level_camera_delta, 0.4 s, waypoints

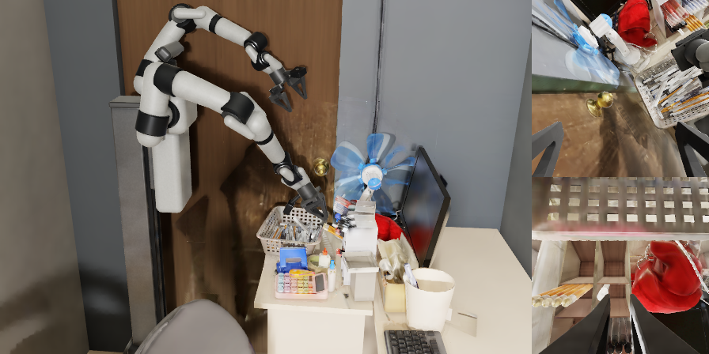R 200 776 1730, 57 82 -11, 21 -2 98, 15. L 108 417 1895, 56 83 -7, -60 34 -72, 89. Camera 909, 0 34 94, 100 0 0

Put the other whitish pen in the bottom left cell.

R480480496498503499499 L500500500
